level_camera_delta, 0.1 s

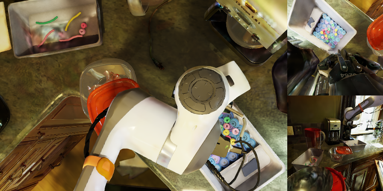R 8 858 32, 1 100 -1, -96 1 27, 21. Camera 999, -15 99 5, 99 16 0

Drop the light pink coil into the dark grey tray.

R531501463500516501501
